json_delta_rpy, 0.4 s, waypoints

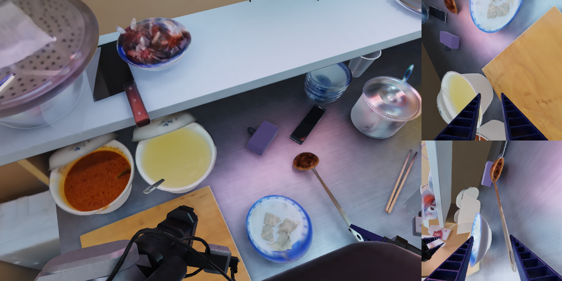R 186 -380 60, 87 44 -22, -4 -38 -93, 60. L 310 14 186, 34 -47 -81, -67 48 -57, 34. Camera 147 35 817, 48 -18 -86, -35 -94 0

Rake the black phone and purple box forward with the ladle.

{"right": {"position": {"x": -0.7, "y": 0.3, "z": 0.1}, "rotation": {"roll": 0.0, "pitch": 0.1, "yaw": 0.0}}, "left": {"position": {"x": 0.0, "y": 0.1, "z": 0.1}, "grip": 0.34}}
